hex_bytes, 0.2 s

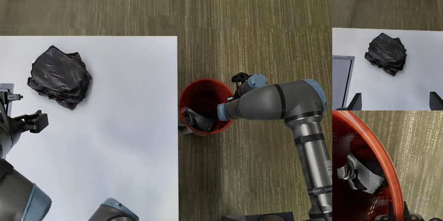R 346 1732 490, -16 99 -3, 97 16 17, 14. L -344 813 199, -5 86 51, 100 2 7, 88. Camera 1248, 0 97 25, 100 0 0

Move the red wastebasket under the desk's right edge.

7AC74672F800800800FF9800800800800800800000
